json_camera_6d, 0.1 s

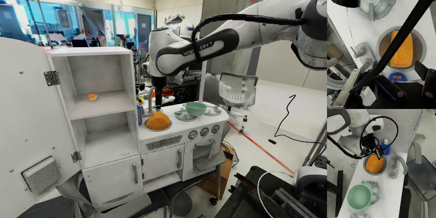R -22 -28 776, -2 77 64, -3 63 -77, 79. Camera 426, 0 -90 -43
{"arm": {"position": [-0.022, -0.028, 0.776], "rotation": [0.999, 0.034, -0.006, -0.026, 0.635, -0.772], "gripper": 0.079}}

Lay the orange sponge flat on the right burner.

{"arm": {"position": [-0.024, -0.018, 0.768], "rotation": [1.000, 0.012, -0.020, -0.023, 0.607, -0.794], "gripper": 0.080}}
